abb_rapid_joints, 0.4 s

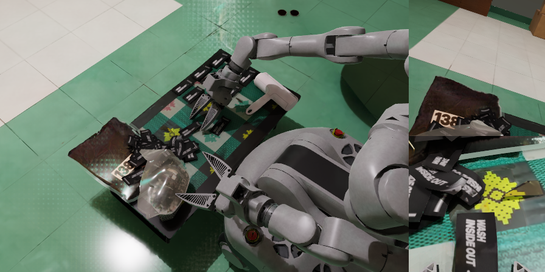R joints -4 -22 -60 -43 14 -5 55, 586 -6 24, 12 66 -74, 98 -19 -1, 57. L joints 121 -18 -13 -164 -18 28 -13, 349 277 282, 93 2 -37, 14 -95 29, 119. Camera 21 623 1163, 37 -43 -82, -75 -66 2
T_ROB_R: MoveAbsJ [-3.9,-21.7,-60.1,-43.3,13.8,-4.7,54.8], vmax, fine, tool0;
T_ROB_R: g_MoveTo 56.6;
T_ROB_L: MoveAbsJ [120.7,-17.8,-12.7,-163.9,-18.2,27.8,-12.7], vmax, fine, tool0;
T_ROB_L: g_MoveTo 118.7;

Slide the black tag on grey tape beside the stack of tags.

T_ROB_R: MoveAbsJ [-3.6,-20.7,-60.7,-41.9,13.2,-4.1,54.4], vmax, fine, tool0;
T_ROB_R: g_MoveTo 56.4;
T_ROB_L: g_MoveTo 117.9;
